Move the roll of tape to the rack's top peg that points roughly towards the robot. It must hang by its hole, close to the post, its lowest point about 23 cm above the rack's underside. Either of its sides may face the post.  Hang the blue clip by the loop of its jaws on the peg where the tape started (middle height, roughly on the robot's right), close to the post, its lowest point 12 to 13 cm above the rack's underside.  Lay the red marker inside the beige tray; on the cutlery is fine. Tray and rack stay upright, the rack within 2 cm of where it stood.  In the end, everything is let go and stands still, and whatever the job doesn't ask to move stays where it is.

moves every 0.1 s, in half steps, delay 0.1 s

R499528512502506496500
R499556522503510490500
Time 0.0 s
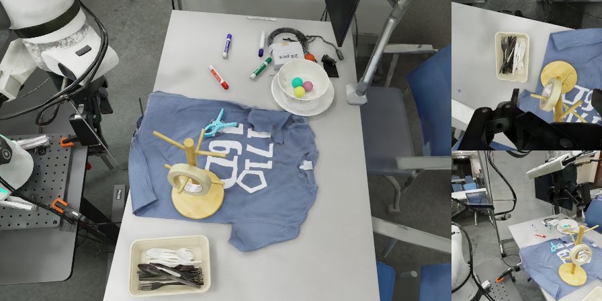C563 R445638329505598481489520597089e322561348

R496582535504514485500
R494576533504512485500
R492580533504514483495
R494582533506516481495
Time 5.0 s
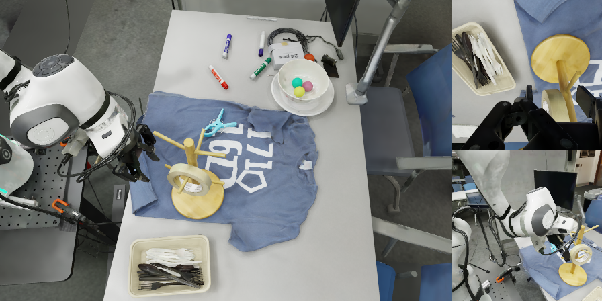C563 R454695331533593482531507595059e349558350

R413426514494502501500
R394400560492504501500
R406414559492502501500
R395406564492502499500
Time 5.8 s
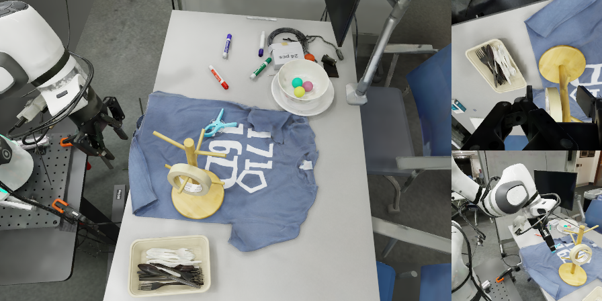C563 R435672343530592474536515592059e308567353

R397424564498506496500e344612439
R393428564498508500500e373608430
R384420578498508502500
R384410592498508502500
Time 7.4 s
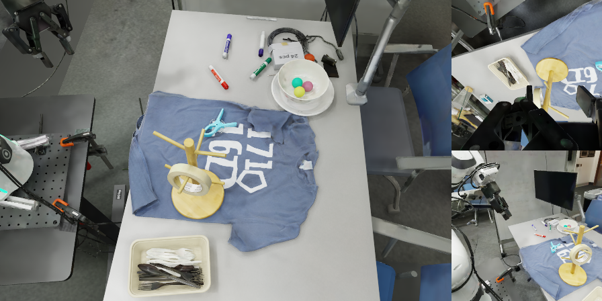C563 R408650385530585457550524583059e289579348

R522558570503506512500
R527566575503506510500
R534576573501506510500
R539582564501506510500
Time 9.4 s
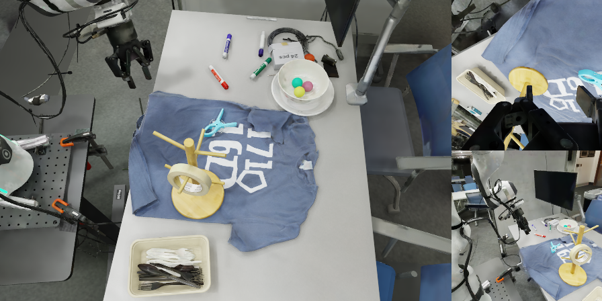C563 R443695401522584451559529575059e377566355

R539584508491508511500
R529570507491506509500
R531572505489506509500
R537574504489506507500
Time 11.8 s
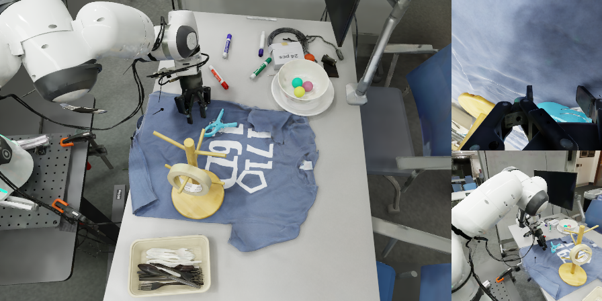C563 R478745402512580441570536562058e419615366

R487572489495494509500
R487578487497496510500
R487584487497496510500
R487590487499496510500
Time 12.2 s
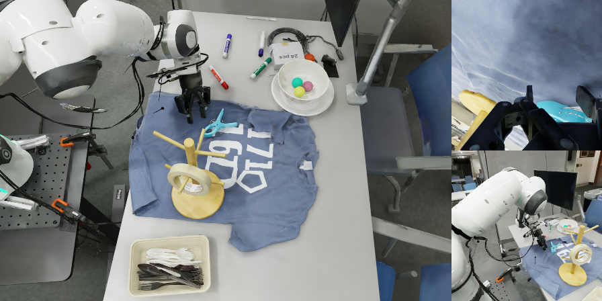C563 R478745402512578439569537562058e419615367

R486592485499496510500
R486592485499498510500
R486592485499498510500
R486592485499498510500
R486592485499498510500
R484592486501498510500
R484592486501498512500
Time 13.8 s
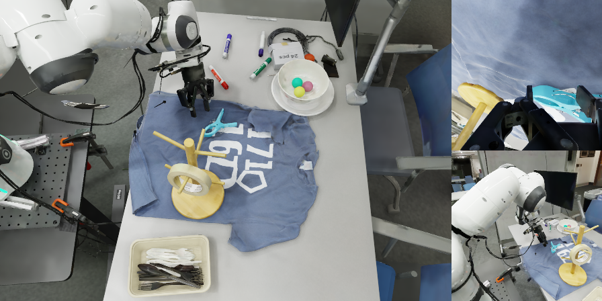C563 R481735406516580442571532563058e416608366

R414412413503480510500e425350442
R406434398505478509500
R414456413501482510500
R414458413503482510500
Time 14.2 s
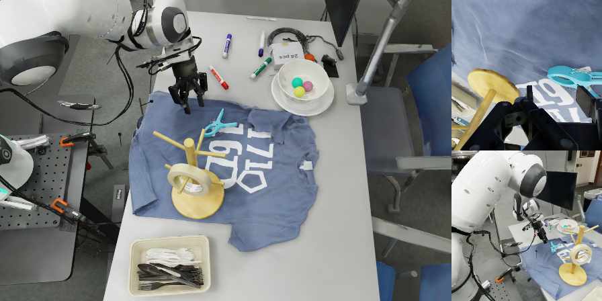C563 R477725398519582446567529568058e411595359

R416456417503480510500
R414450413505476507500
R427456428503480506500
R429452422503480506505
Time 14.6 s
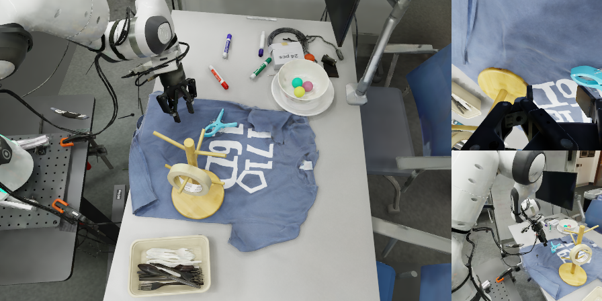C563 R469721388521585452562526574058e402583351

R430450417502478504505
R428446412502476504500
R437454425500480504500
R436452419500480502500
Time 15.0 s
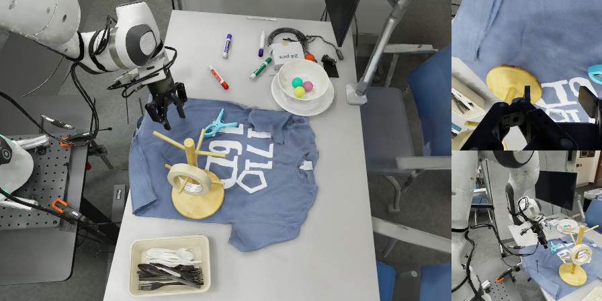C563 R463716379524588458557522579063e391573347

R436450417502478502500
R433446409502476502500
R438442396502476502500
R441438392502478502500
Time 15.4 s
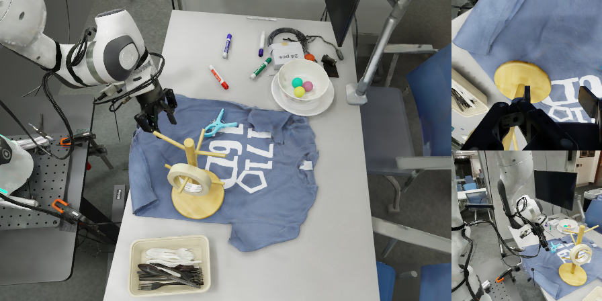C563 R458711370528590466549517585063e378566347

R448438393504480502500
R462438392504480500500
R474440392504480498500
R482444397504480498500
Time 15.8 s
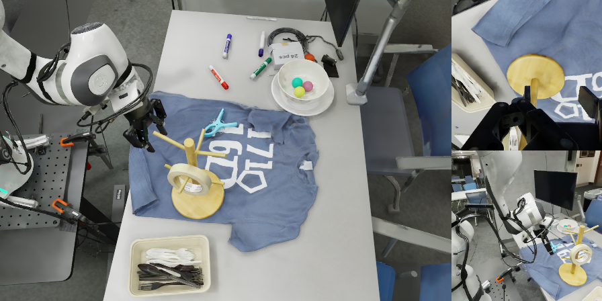C563 R455705356530591473541513590063e365560350

R483456423502486498500
R487464437502486500500
R488470449502488500500
R489472453502488500500
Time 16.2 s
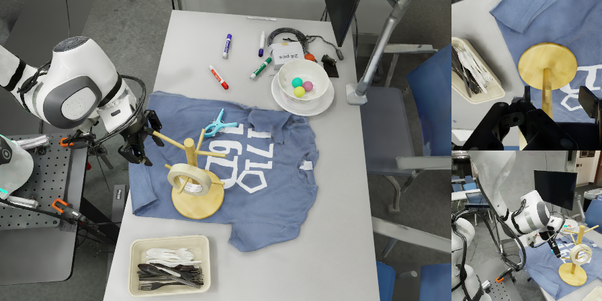C563 R455700346532592478536510593063e358559351

R489476457502490500500
R488478465502490500500
R487480475500492500500
R486482479500492500500
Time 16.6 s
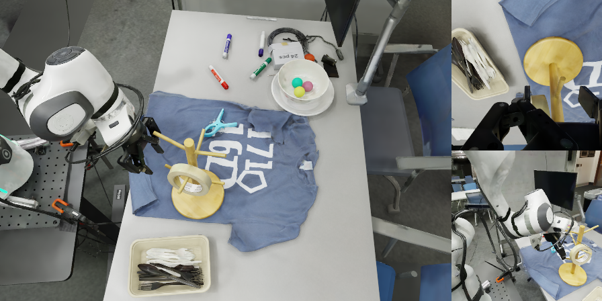C563 R456698340533592481533508594063e356559350

R486482483500492500500
R486482481500492500500
R486482481500492500500
R485486488498494500500
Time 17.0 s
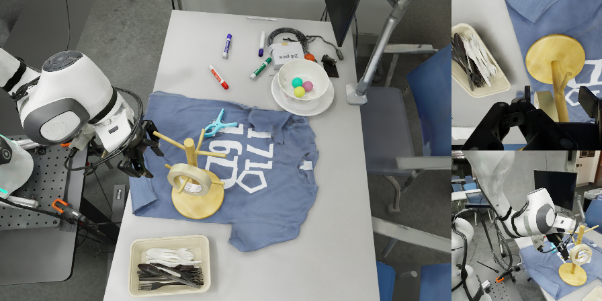C563 R457697337534593483531507595063e356558350

R483488494
R482490498
R482490498
R482490498
R482490498
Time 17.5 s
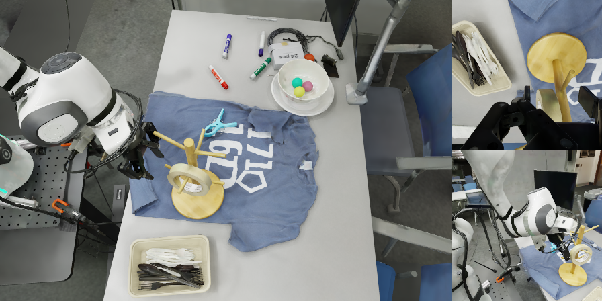C563 R457696337534593483530507595063e355558350

R484492498
R488492499
R494496499
hold
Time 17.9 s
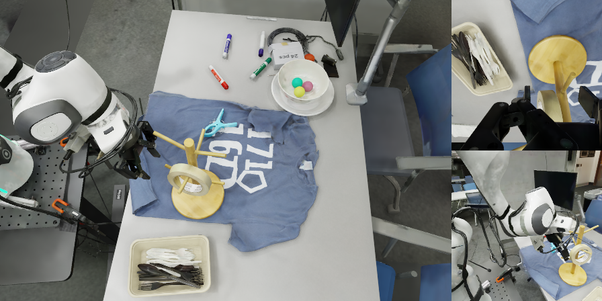C563 R455695337534592482529508595063e352558351

hold
R502504500
R504504500
R504504500
R504504502
R504504502
R504504502
R504504502
R504504502
R504502500
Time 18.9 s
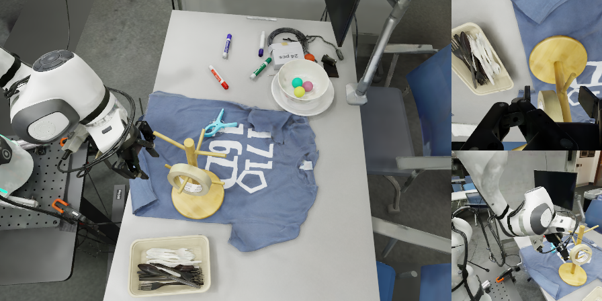C563 R454695336534592482529508595063e352558351

R504500500
R506498499
R504498500
hold
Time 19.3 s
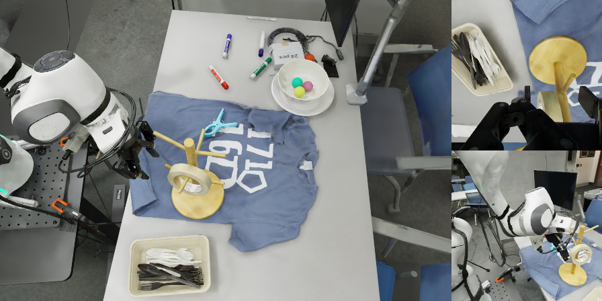C563 R455695337534592482529508595063e352558351

hold
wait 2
R523518491495500489493
R548534480488498479493
R560544477487500473500e602520426
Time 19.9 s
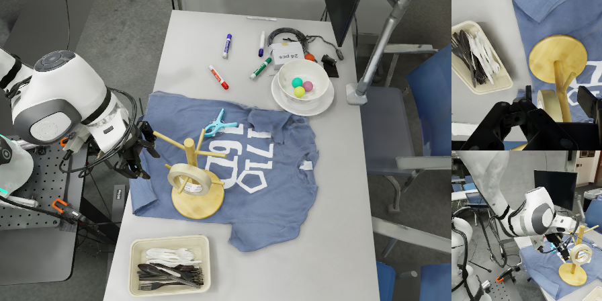C563 R456695336535591480528510596056e354558350

R570552476486502465500e611526417
R578556475488502461500e613530415
R578552475490502465500e604530420
R577544471490504469500e591530429
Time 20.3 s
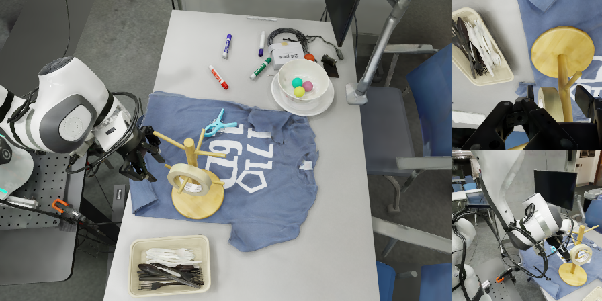C563 R459700335543587476527513595056e362560344

R572532476495504474500e572526442
R559520487500504482500
R540510495503504490500
R524500499501504492500
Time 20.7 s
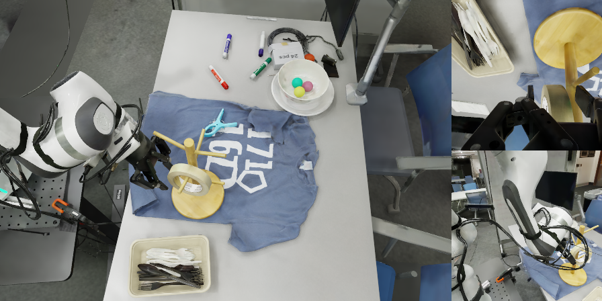C563 R466705332549583474528512595056e370563338

R514494498499504492460
R510492497497504492460
R506492495497504494460
R504494496497504494460
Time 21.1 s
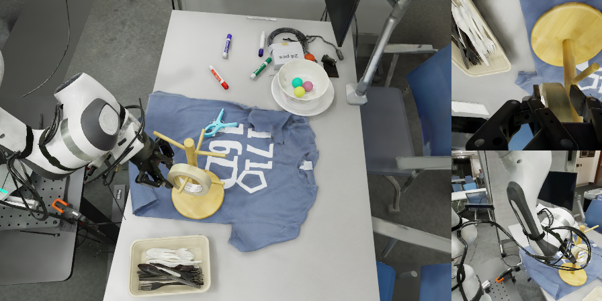C563 R468705332550582474529512595033e372563337

R502494496498502496467
R502496496500502498475
R500496498500500500475
R500496498500500500475
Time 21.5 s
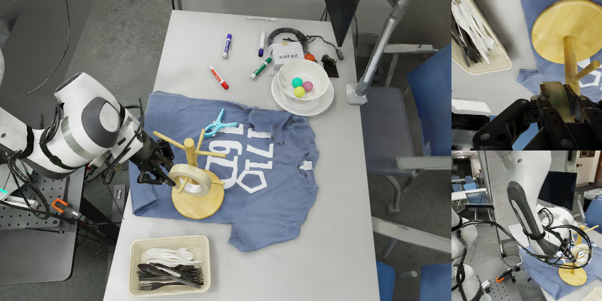C563 R468705332551582473530512595026e372563337

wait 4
R492474481500500504490
R485450459503500508490
R476438448506500515490
R471434443506498515490
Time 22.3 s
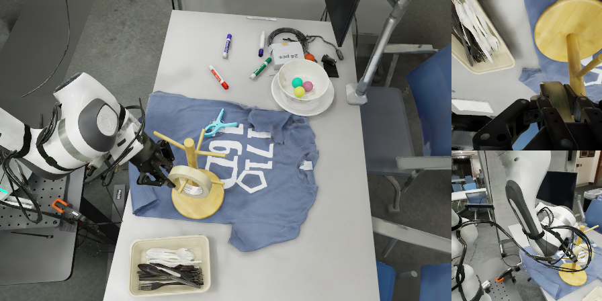C563 R469701328549583474532511594026e369562338

R469442455506496517490
R463444454508494517490
R453430439513492525490
R444412416518490530490e387480551
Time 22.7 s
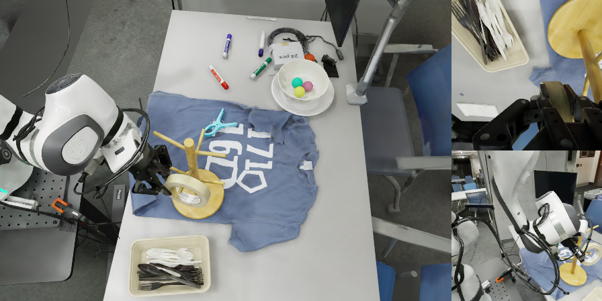C563 R467693321541588476532510594026e362560342

R430404415518480534490e372482541
R413396421521470540490e362484530
R392406450523456542490e352488523
R376416486527442543490e347494515
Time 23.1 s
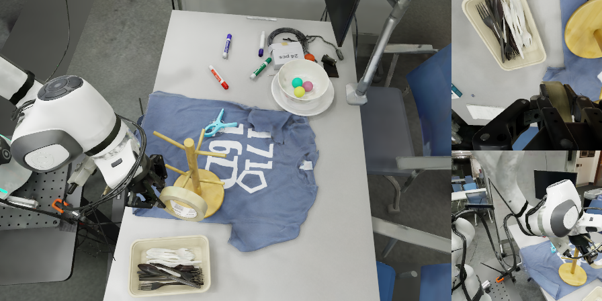C563 R464684308533591476530514594026e353558346

R368428521529430541490e348500507
R370438545530422537490e355504502
R382448558528422531490e371510497
R402458557523426524490
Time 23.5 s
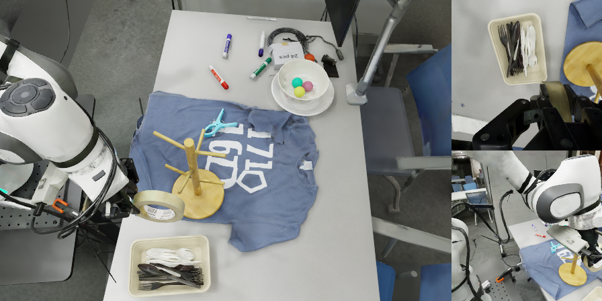C563 R448674307518598492500508600026e338558348

R424472555518434518490
R440482553516438516490
R454490554515440512490
R466492552515440510490
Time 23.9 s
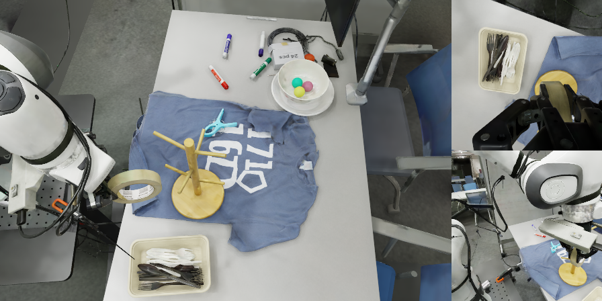C563 R439670312511599501473502596026e327559348

R480492555517440508490
R488492556517440506490
R498490557519440506490
R504490556519440506490
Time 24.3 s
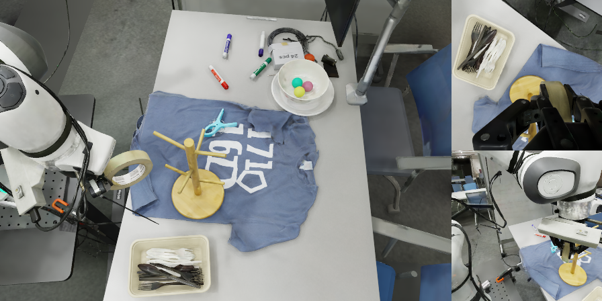C563 R436669320505600508445496583026e324560346

R506490556519440506490
R508490555519440506490
R520494556517440506490
R533496557517440508490
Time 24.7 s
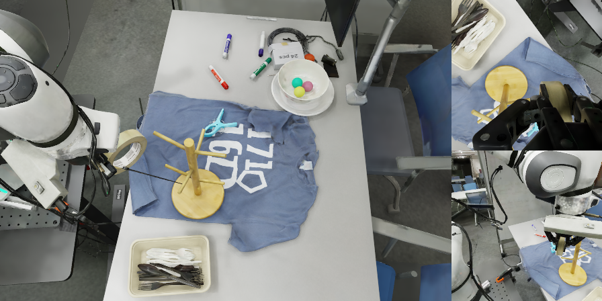C563 R436667328500599514424491564026e326560343

R531500541513456509490
R538504532511466509490
R541506524511472509490
R541506524511476509490
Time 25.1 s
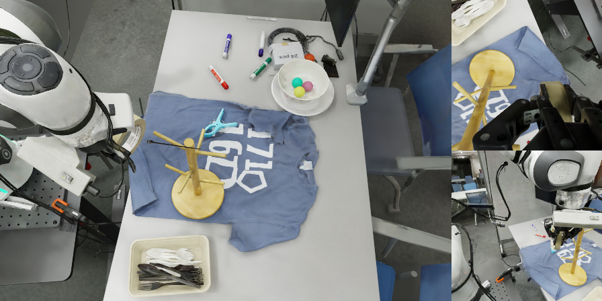C563 R440666333496599516414488549026e331559342

R539504522509480509490
R534504518509482507490
R530504517509484507490
R526504517509486507490
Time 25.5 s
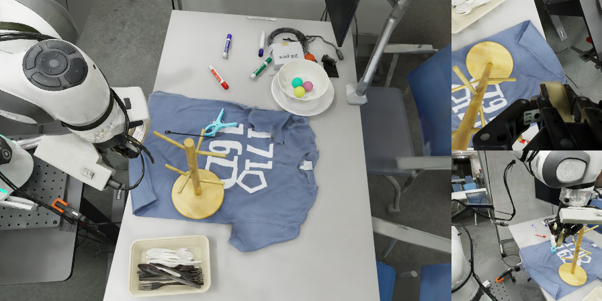C563 R444666335493598517411486543026e336558342

R526504515509486507490
R526506515507486507490
R522506514507488505490
R517506512507490505490
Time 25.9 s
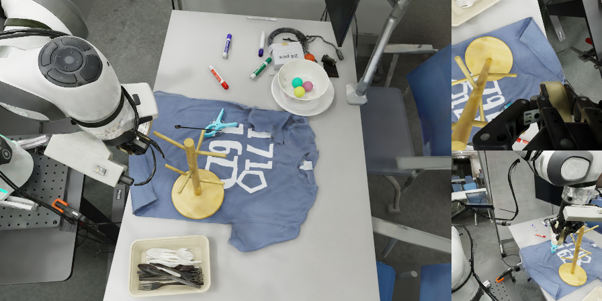C563 R446666337491598517409485539026e340558342

R511506509509492505490
R507506509509494505490
R507506507509494505490
R507506507506496503490
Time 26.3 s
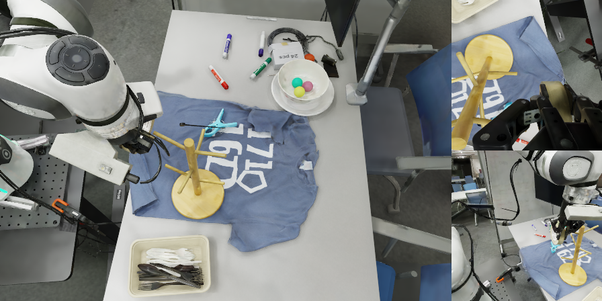C563 R447666337490598517409484537026e342558342

R507506505504496504490
R504504504
R502502502
hold
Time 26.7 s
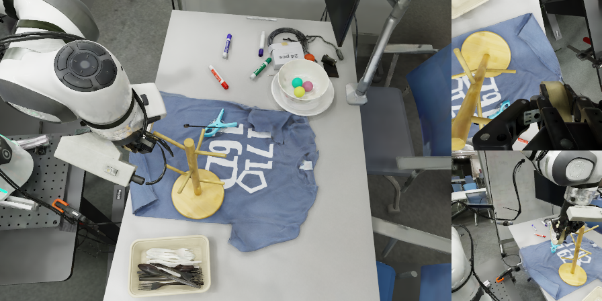C563 R448666338488597519408482535026e344558342

hold
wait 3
R525508489
R552516478
R552516478
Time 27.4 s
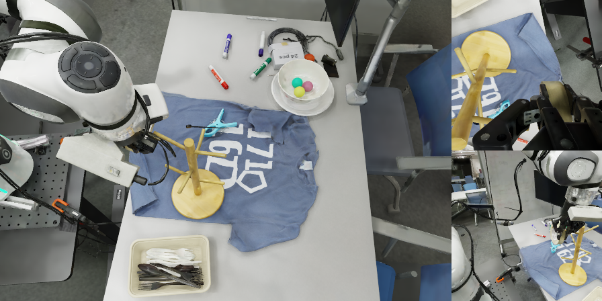C563 R449666337488597520408482535026e347558342

R569526472500500498490
R573530472
R570530474
R568532474
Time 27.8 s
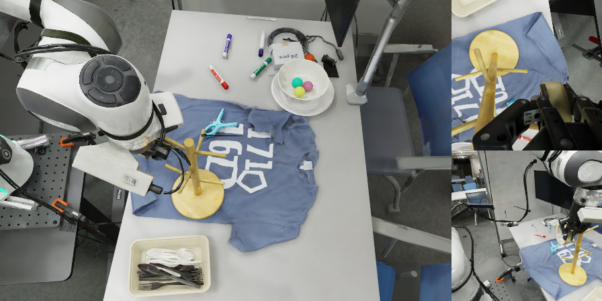C563 R457669334488597521408481535026e355559342

R560534477
R554532480
R546528483
R538528484
